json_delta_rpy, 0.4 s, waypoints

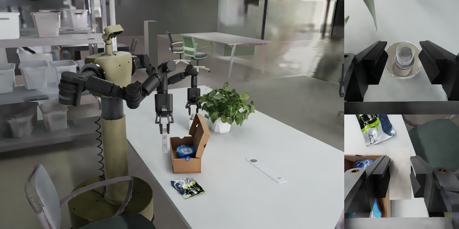R 425 -183 237, 16 -36 -92, -91 -41 0, 23. L 403 442 125, 19 -67 -71, -96 -27 0, 41. Camera 990 -1614 895, -32 88 -34, 94 34 0

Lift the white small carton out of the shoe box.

{"right": {"position": {"x": 1.5, "y": 0.3, "z": -0.3}, "rotation": {"roll": 0.0, "pitch": -0.1, "yaw": 0.4}, "grip": 0.16}, "left": {"position": {"x": -3.3, "y": 4.6, "z": 21.0}, "rotation": {"roll": 0.0, "pitch": 0.0, "yaw": 0.1}, "grip": 0.54}}
